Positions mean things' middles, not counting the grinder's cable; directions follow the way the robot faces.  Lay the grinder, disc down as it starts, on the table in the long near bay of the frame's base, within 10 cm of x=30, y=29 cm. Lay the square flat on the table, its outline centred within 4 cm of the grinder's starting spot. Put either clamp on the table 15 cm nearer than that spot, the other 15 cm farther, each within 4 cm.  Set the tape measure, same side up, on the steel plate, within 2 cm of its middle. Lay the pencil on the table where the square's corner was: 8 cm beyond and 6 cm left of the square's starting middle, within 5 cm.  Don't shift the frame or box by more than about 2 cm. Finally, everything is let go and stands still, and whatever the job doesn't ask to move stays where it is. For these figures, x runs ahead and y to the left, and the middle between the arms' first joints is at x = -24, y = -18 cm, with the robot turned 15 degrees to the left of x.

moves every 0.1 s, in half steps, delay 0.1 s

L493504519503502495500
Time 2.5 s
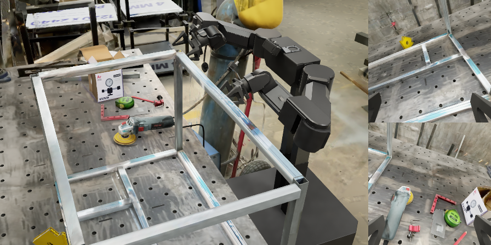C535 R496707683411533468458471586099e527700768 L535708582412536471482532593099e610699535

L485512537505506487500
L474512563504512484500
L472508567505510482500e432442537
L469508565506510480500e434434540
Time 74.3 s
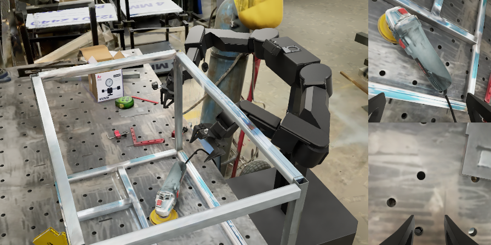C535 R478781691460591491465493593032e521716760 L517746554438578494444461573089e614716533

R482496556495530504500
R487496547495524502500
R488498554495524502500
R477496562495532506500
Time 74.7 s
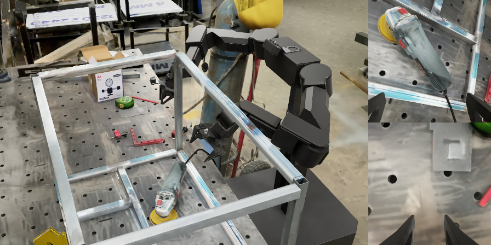C535 R475781698456590495479494598032e523717764 L517746554438578494444461573089e614716533

R484498553496526503500
R482504556496528503500
R479506559495532504500
R483508554496526503500
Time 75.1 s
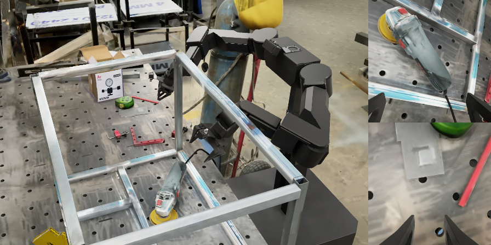C535 R471782709451587503500497600032e526720767 L517746554438578494444461573089e614716533

R486512545497522501500
R488512537496522503500
R491514536496520503500
R495514527496516500500
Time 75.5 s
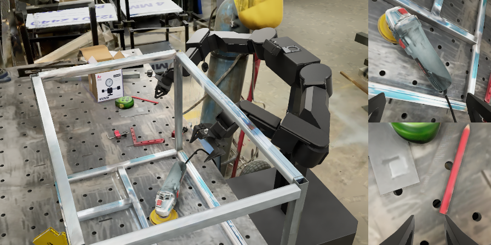C535 R468784716450586509514498599032e527723769 L517746554438578494444461573089e614716533

R494508521497514501500
R494506517497512501500
R496508516498510499500
R498510517498510499500
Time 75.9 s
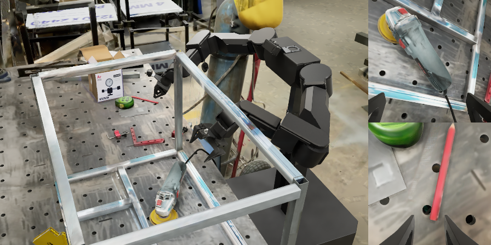C535 R467786720449585513521498598032e529726770 L517746554438578494444461573089e614716533

R497510514496510500500
R498508508496508500500
R500504504498506499500
hold
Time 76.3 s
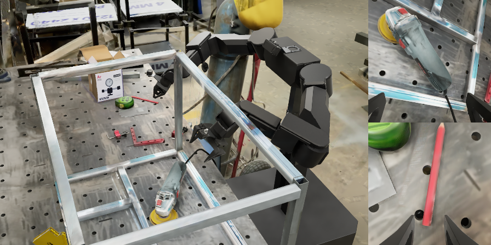C535 R466788723449585515526499596032e529727770 L517746554438578494444461573089e614716533

hold
hold
hold
R497514501
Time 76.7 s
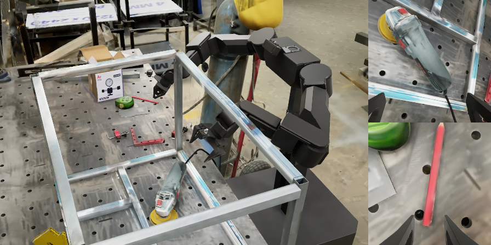C535 R466788722450585515527499596032e529728770 L517746554438578494444461573089e614716533

R493526501
R497534501499498497500
R500522500
R498514504
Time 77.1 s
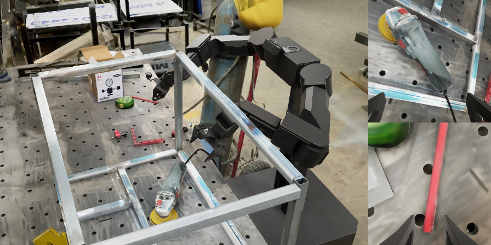C535 R465792723450585514526499597032e529730770 L517746554438578494444461573089e614716533

R497514501
R500518500
R501518498
R498518499
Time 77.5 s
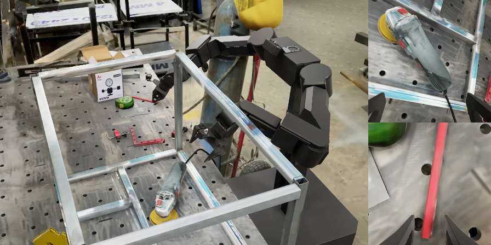C535 R464795723449585514526499597032e529732769 L517746554438578494444461573089e614716533

R498518499
R500512500
R503506499
hold
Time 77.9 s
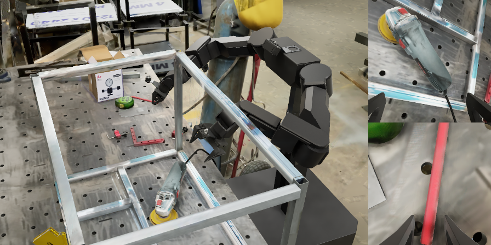C535 R464797723450585514526499597032e529733769 L517746554438578494444461573089e614716533

hold
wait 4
R501502498498500499467
R501502498498500499467
R501502503501500498482
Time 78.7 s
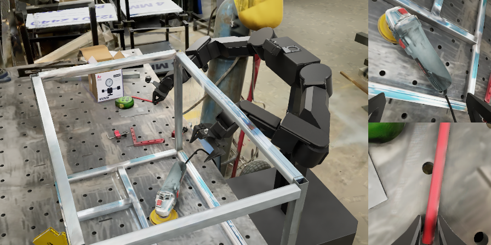C535 R464797723450585513526500597011e530733769 L517746554438578494444461573089e614716533

R501502503501500498489
R499500502500500500489
R499500502500500500489
R499484502
R499468502
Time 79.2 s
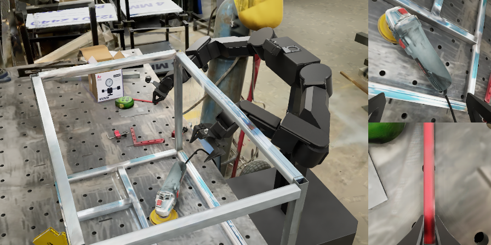C535 R464797722450586513526501597011e529732769 L517746554438578494444461573089e614716533

R499442502
R496418498
R494418499500496504490
R494436499502496505490
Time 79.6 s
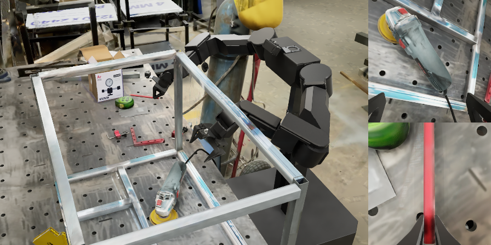C535 R464786722453587512527501596011e528727769 L517746554438578494444461573089e614716533

R499468502
R499484502
R500492504
R498490504
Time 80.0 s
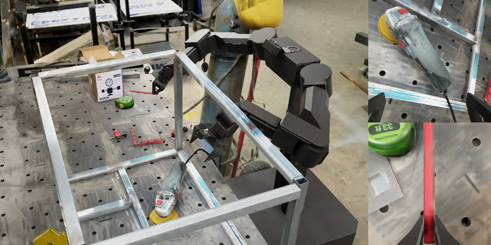C535 R464783722452587513526500597011e528723770 L517746554438578494444461573089e614716533

R498490504
R498490504
R499492502
R499494502
hold
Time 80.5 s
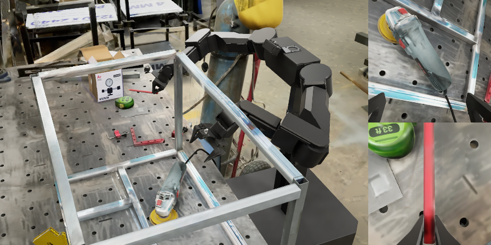C535 R464782722451586513526500597011e528723770 L517746554438578494444461573089e614716533

hold
hold
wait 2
R488500485500496500490
R476500472500494500490
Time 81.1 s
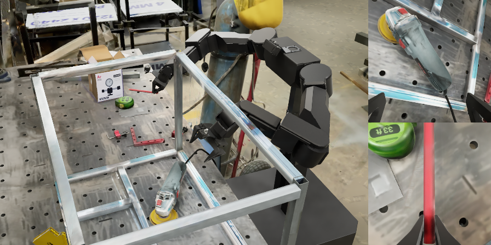C535 R464782722451586512524500597011e527723769 L517746554438578494444461573089e614716533

R461500458500492500490
R450504445500488500490
R453504451500490500490
R451504459500492500490
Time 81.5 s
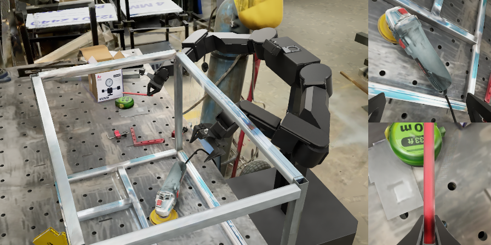C535 R456781712449586507515501599011e523722763 L517746554438578494444461573089e614716533

R445504458500492500490
R445504454500492500490
R443502453501490498490
R441504458501492498490
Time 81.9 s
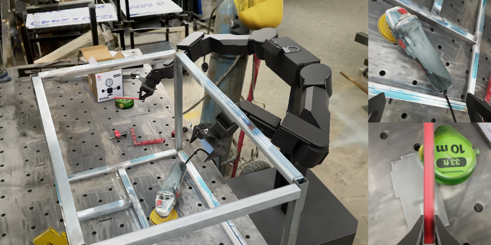C535 R447781702449586502505501600011e518722754 L517746554438578494444461573089e614716533

R440502464502494501490
R440504463500492500490
R439504462500492500490
R440502467502494501490
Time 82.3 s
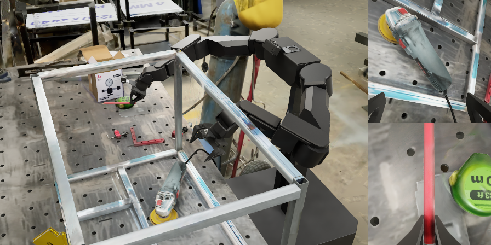C535 R435781693449586496495501600011e514721743 L517746554438578494444461573089e614716533

R440510467503494499490
R438518468501494498490
R441520474501496498490
R457534491
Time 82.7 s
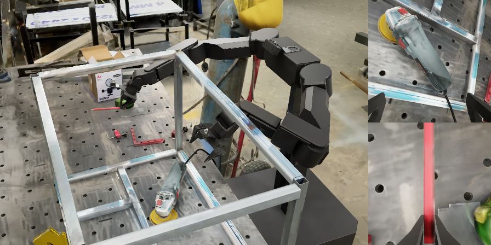C535 R425784683449586491485502599011e511721730 L517746554438578494444461573089e614716533

R472542506502506501490
R486550511
R495554504
R498548499
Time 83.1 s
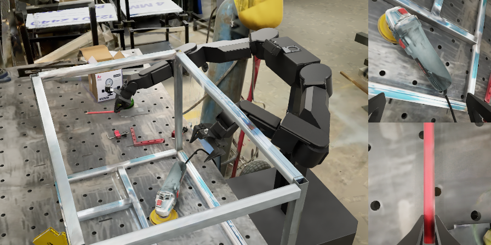C535 R420789684448585493487501599011e510723722 L517746554438578494444461573089e614716533

R499528497
R500524500
R499526502
R503530499
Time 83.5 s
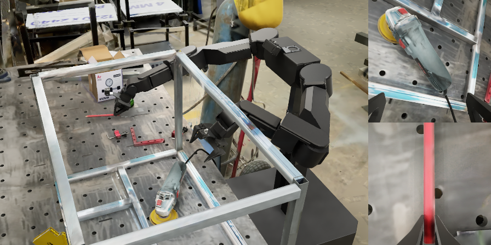C535 R419792684448585493487500599011e510725719 L517746554438578494444461573089e614716533

R505532498
R504530497
R504530497
R505522496
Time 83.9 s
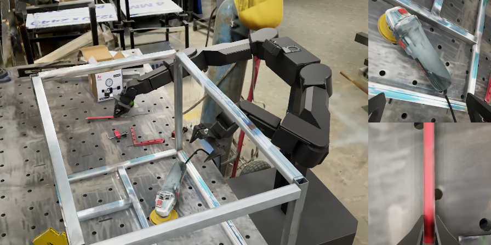C535 R419795684448585493487500599011e510726717 L517746554438578494444461573089e614716533

R505518498
R504514500
R505514498
R505514498
R505514498
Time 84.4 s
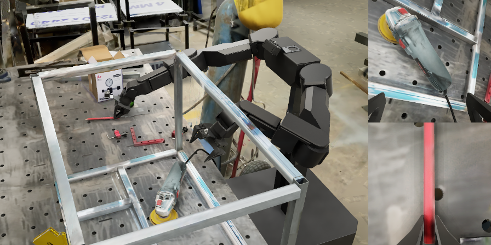C535 R419796684448585494487500599011e510727716 L517746554438578494444461573089e614716533

R504510497
R502504496
R502504496
R502502496
